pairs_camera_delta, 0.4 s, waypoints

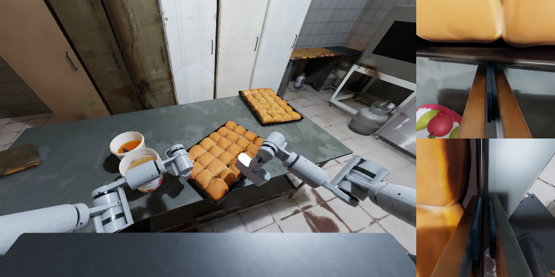R 194 222 790, -6 53 84, 70 62 -34, 6. L -169 199 830, -14 49 86, 68 68 -28, 0. Base. Camera 752, 0 -71 -71

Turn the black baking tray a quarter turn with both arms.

R: position x=-15 y=+2 z=-3 rotation rx=+0.0 ry=+2.7 rz=+3.2 grip=-4 | L: position x=-9 y=-15 z=+16 rotation rx=+1.7 ry=+1.8 rz=+2.7 | base forward=+0 left=+0 turn_left=+0.0
